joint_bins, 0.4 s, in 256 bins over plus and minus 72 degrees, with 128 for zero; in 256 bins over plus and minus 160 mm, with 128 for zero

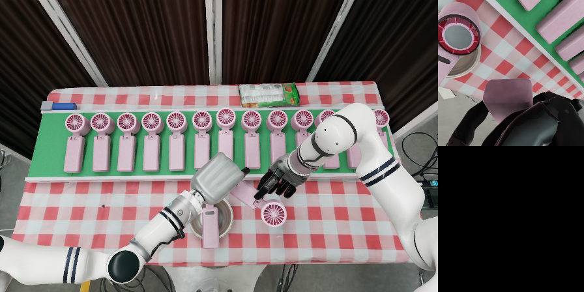R joints 68 -86 71 -58 84 89 -114, 355 -94 187, -36 89 -28, 41 -12 -90, 29, tips -28 99 110, -47 122 133, -42 84 79, -49 82 58, -69 84 49. L joints -48 -93 -32 -110 39 45 84, 383 -35 190, -7 -46 -89, 69 -66 29, 46, tips 17 93 119, 37 130 140, 40 86 94, 46 86 65, 62 90 52. Camera 209 -6 889, 37 1 -93, 3 -100 0

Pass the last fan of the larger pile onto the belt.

127 132 130 138 130 130 116 121 126 125 132 128 134 129 128 128 128 128 128 128 128 128 128 127 141 126 121 109 128 127 64 128 128 128 128 128 128 128 128 128 128 128 128 128 128 128
